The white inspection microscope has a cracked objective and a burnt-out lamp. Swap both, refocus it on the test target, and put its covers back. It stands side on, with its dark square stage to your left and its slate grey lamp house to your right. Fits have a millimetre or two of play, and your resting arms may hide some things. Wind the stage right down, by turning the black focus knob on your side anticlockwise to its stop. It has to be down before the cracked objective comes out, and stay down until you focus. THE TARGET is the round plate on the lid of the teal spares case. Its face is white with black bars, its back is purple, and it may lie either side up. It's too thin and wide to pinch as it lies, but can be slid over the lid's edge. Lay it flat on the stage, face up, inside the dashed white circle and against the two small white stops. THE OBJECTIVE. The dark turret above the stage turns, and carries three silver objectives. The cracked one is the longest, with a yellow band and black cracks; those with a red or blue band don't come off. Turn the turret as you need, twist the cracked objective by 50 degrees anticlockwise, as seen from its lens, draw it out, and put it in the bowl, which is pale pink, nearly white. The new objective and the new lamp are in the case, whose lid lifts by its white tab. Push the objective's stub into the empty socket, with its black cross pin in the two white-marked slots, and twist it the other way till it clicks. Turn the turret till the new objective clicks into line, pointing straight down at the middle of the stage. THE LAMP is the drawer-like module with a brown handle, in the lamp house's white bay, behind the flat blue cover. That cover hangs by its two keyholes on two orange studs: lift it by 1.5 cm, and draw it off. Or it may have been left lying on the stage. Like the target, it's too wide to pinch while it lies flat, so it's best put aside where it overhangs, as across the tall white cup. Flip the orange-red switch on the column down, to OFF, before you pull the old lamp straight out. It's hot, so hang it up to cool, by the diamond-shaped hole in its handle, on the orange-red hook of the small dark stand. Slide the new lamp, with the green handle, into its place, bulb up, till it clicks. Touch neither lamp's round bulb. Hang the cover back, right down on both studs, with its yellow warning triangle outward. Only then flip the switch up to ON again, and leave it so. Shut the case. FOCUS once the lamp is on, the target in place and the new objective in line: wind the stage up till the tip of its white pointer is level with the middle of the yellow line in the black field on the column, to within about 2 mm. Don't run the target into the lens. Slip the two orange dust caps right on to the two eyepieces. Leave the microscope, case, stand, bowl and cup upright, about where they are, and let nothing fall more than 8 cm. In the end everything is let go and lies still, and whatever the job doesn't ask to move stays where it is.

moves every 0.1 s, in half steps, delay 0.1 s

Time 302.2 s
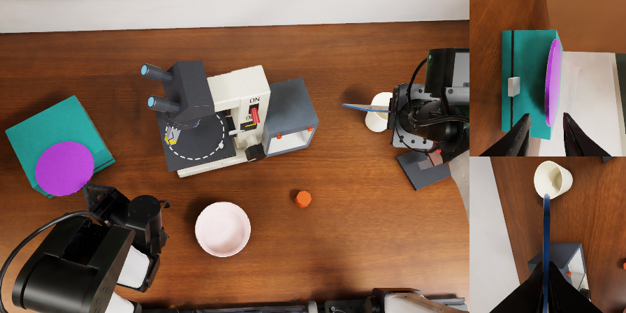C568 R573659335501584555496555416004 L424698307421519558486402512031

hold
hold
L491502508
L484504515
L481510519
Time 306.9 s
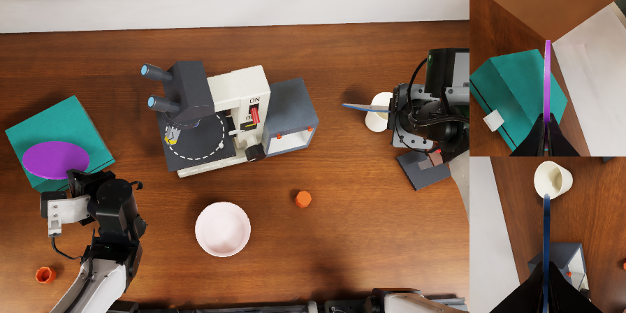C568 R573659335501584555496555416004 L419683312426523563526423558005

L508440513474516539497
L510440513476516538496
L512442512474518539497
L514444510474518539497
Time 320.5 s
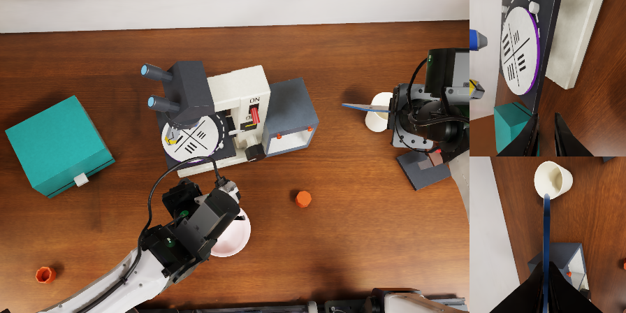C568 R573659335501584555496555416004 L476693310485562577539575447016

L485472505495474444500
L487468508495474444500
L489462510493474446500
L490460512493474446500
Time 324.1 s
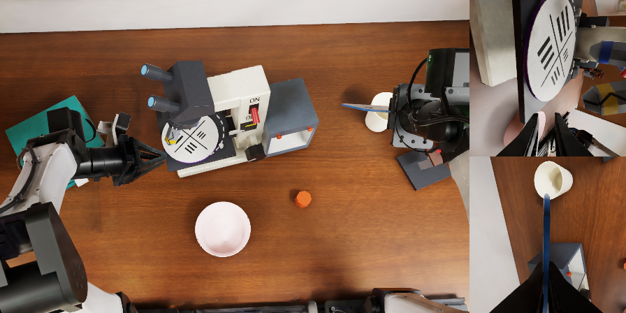C568 R573659335501584555496555416004 L464690323582550528547413518016

L504504499
L504504499501502506500
L504504499501502506500
L504504499503502506500
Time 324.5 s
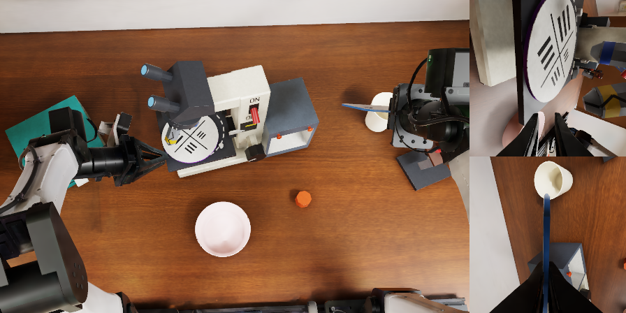C568 R573659335501584555496555416004 L464690323582550528546413519016

L500504500501502506500
L498504498
hold
hold
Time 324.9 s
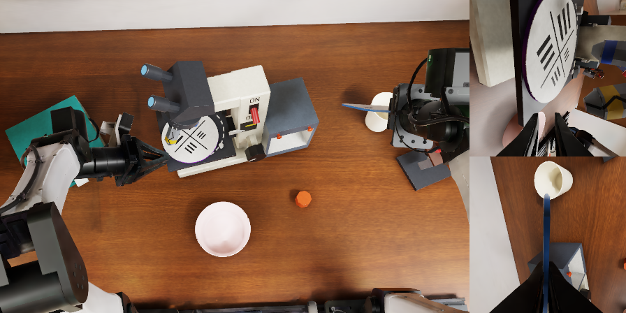C568 R573659335501584555496555416004 L465690323582551527547414519016

hold
hold
hold
L500496502
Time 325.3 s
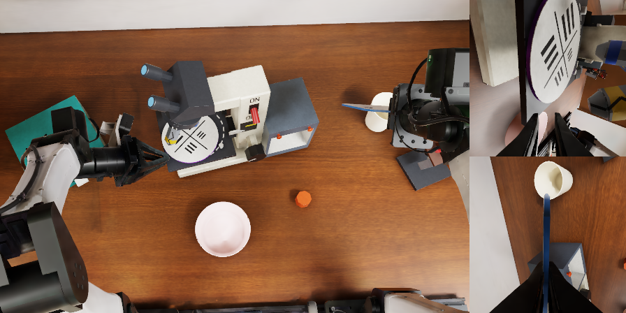C568 R573659335501584555496555416004 L465691323581552527548415519016

L500496502
L500500502504502501484
L499506504506502501484
L499510504506504501500
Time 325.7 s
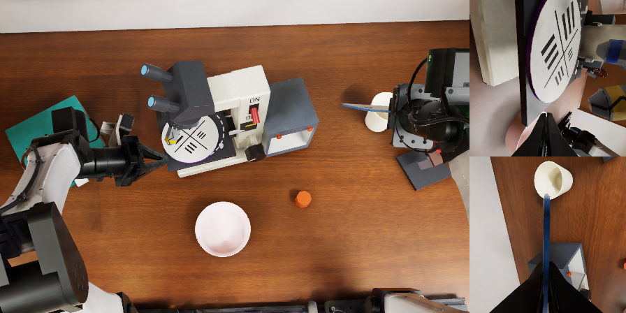C568 R573659335501584555496555416004 L465691323581552527549415519001

L498516502506504501500
L500516502504504499500
L500516502
L500518500
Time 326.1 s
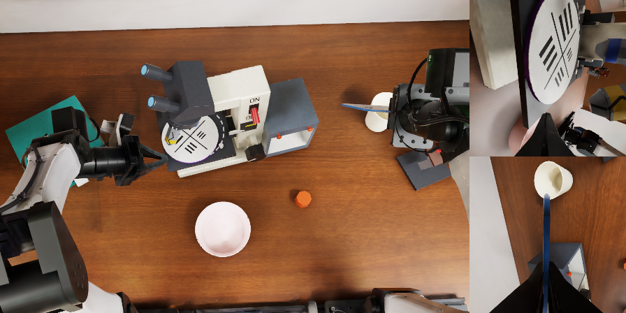C568 R573659335501584555496555416004 L465691323581552527550415515000

L500522500
L500524500
L502528498
L501530496
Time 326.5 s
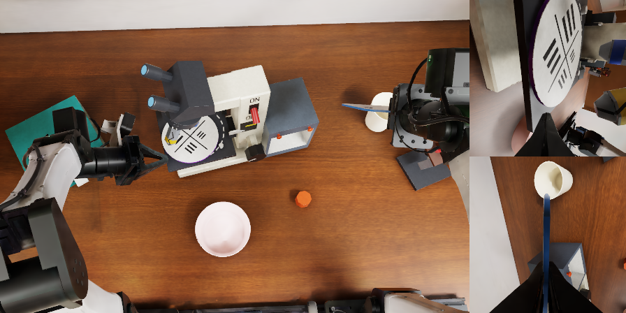C568 R573659335501584555496555416004 L464693324581552527550415514000

L501530496
L501530496
L501528496
L501524496
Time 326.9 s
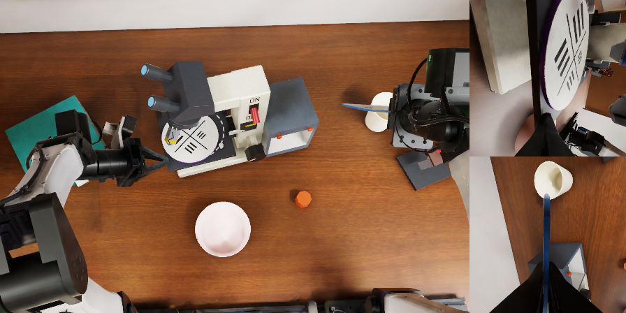C568 R573659335501584555496555416004 L465695324581552527550415514000

L501522494
L501522494
L501522494
L504522497
L504522501
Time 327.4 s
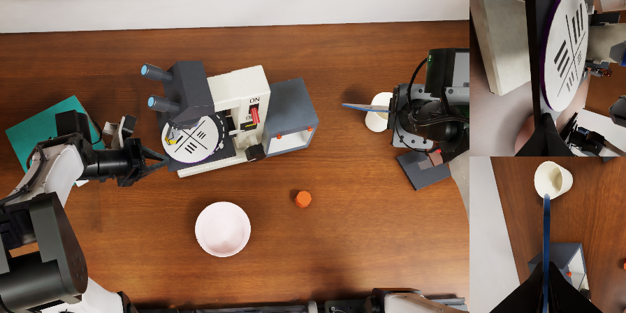C568 R573659335501584555496555416004 L465695324581551528549414513000

L507522503494500499500
L507522507494500501500
L507522507492498501500
L508522509490498504500
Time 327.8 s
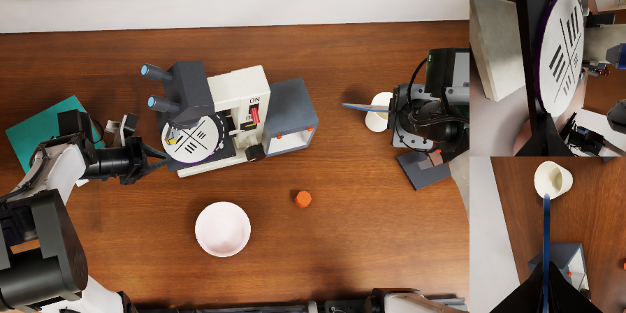C568 R573659335501584555496555416004 L466695326583549528548413510000

L506522509488498504500
L506522511488498504500
L504522513491496506500
L505522517491498508500
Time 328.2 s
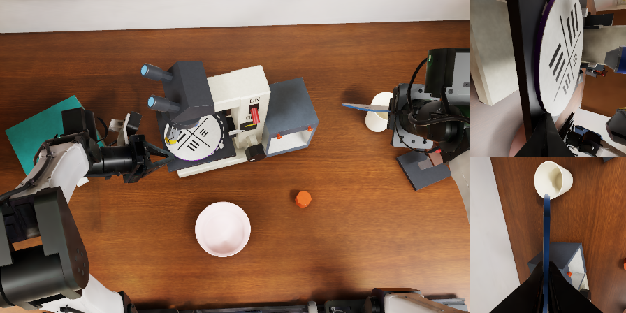C568 R573659335501584555496555416004 L468695327584547528546412511000

L503520516491496508500
L501520518491496508500
L498520514493496507500
L498520514493498507500
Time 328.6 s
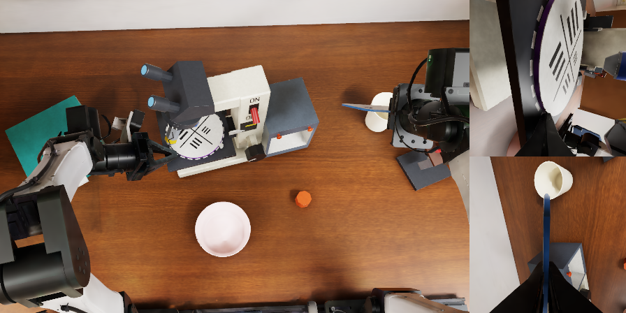C568 R573659335501584555496555416004 L469695328584547527546412512000

L498520512495498507500
L498520512495498509500
L498520512495498509500
L498520512495498509500
L498520512495498509500
L498520512495498509500
L498520512495498509500
L498520512495498509500
L498520512497500509500
L498520512497500509500
L498520514497498509500
L493510509497498509500
L488502504497498509500
L486492500497500509500
L481482497500500510500
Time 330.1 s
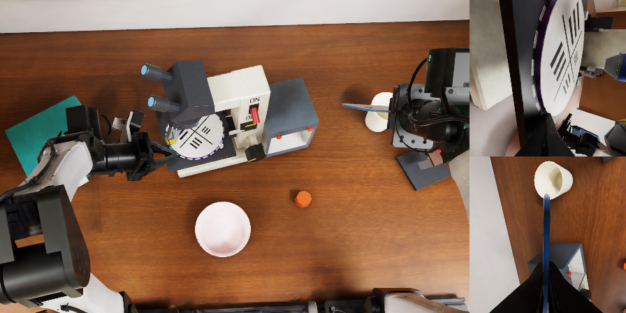C568 R573659335501584555496555416004 L469695327584548527546412514000

L475476498504498510500
L474468500508498509500
L460458501511498508500
L449450500513498506500
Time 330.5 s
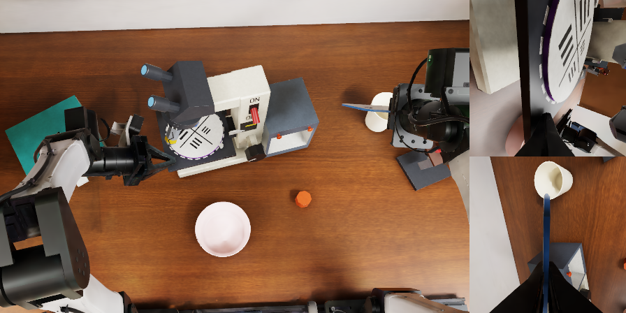C568 R573659335501584555496555416004 L468695324583551523547414519000

L440454504520496513500
L436464502524494520500
L438482502524488533500
L438496502523484541500
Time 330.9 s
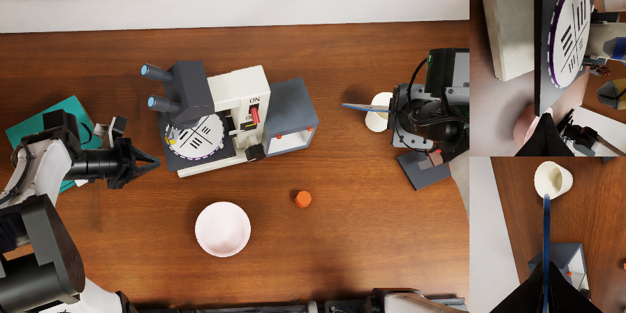C568 R573659335501584555496555416004 L460691322580554527551416518000

L442510493517480544500
L443520485507474543500
L443524485505470544500
L441522485505468544500
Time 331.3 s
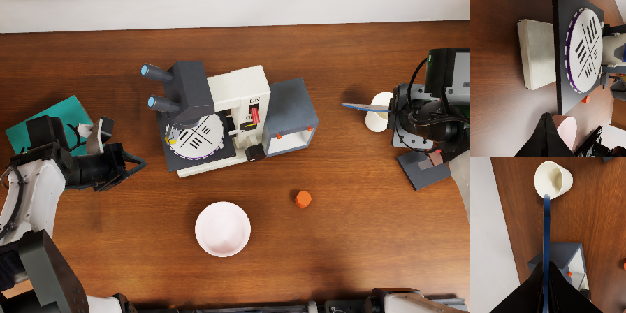C568 R573659335501584555496555416004 L452693321564566540568428511000

L439520486505466544500
L435522486505464542500
L435522486505464542500
L435522484507464541500
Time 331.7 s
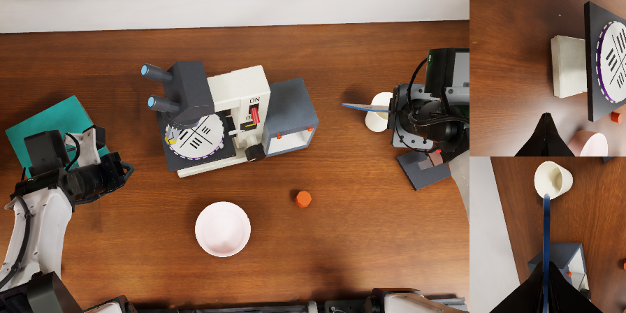C568 R573659335501584555496555416004 L445696320541575552581444516000

L433520487507464543500
L433520487507464543500
L433520485507464543500
L434522482507464543500
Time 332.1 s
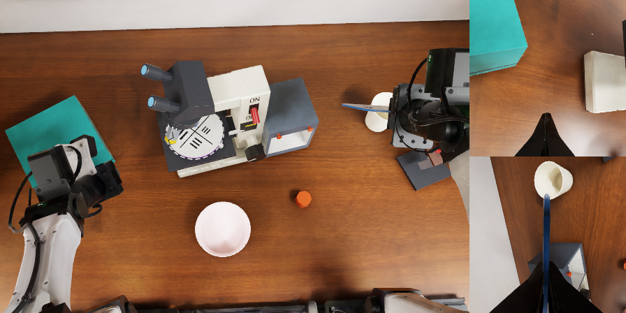C568 R573659335501584555496555416004 L436699318516577561589462526000

L434520482507464543500
L434520480507464543500
L436520478507464541500
L442518477504466538500
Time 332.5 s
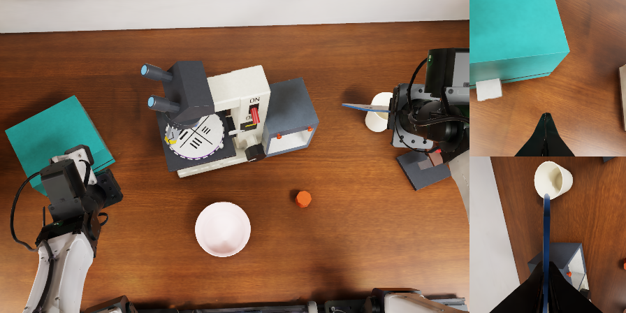C568 R573659335501584555496555416004 L428703317491574567591480535000

L448514478503470532500
L461504484503476520500
L467504485501480516500
L473504486503482516500
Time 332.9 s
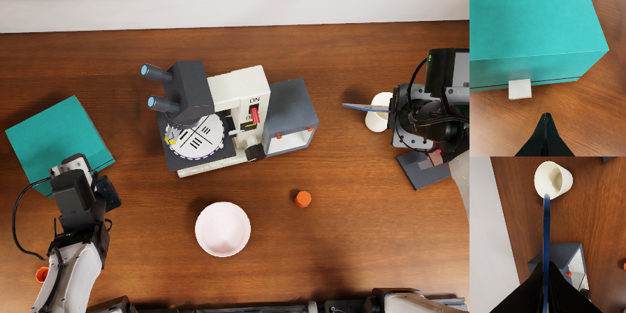C568 R573659335501584555496555416004 L423706314473570566589493544000

L473506486503482516500
L475510482500482514500
L475510484500482514500
L475510484502484514500
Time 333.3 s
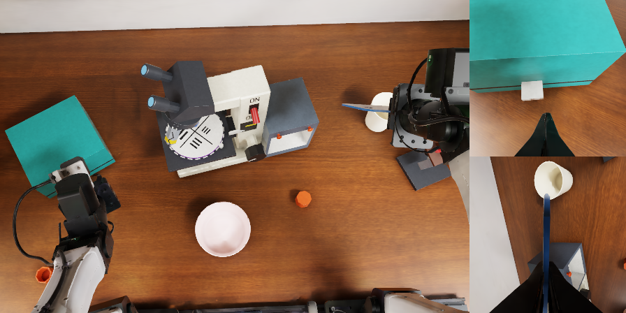C568 R573659335501584555496555416004 L420707313464566566587498549000

L479508485500486510500
L484506486499488506500
L489500492501492504500
L491500493501494504500
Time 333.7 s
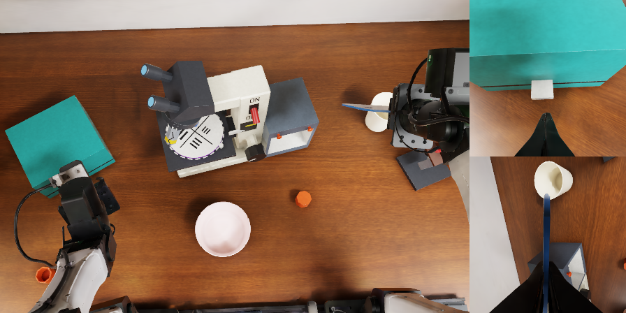C568 R573659335501584555496555416004 L418708312459564565585502552000

L493500495500494502500
L491500497500494502500
L493500497
L496500499
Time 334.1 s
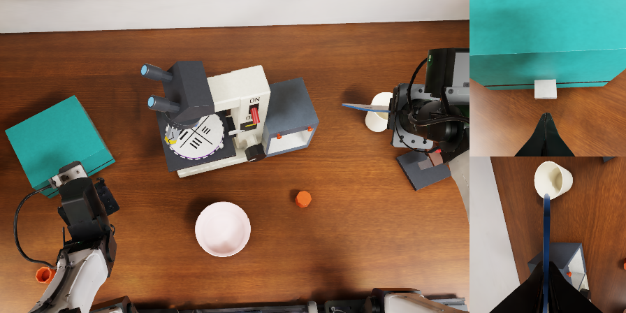C568 R573659335501584555496555416004 L418708311457564564585503553000

hold
hold
hold
hold
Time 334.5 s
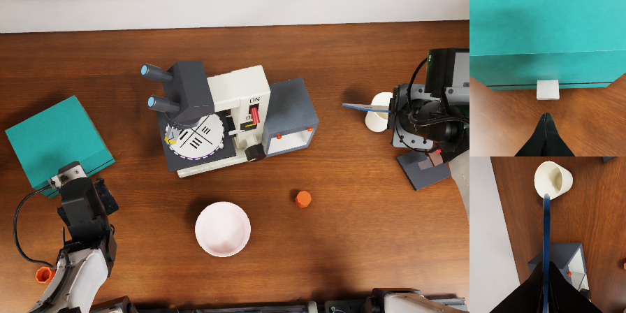C568 R573659335501584555496555416004 L417708311457564563584504554000

L502500500502500500540
L502500500500500500540
L502502498500500500526
L500500500500500500505
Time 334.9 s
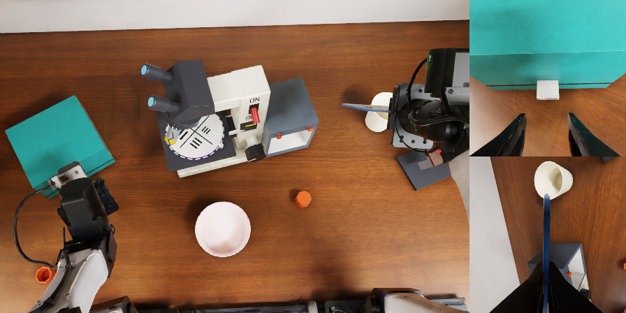C568 R573659335501584555496555416004 L417708311456564564584503554040

hold
hold
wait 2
L490512514502498500500
L484520525504498499500
